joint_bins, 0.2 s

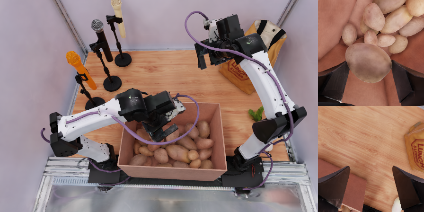R joints 24 93 112 -66 -1 1, 356 -148 320, 62 28 -73, 41 -91 0, 91. L joints -72 77 84 -78 -4 -12, 85 73 227, 18 -29 -94, -86 -51 0, 85. Camera -200 15 947, 48 6 -88, 3 -100 -5

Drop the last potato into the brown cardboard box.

128 128 128 128 128 128 254 128 127 128 128 128 127 121
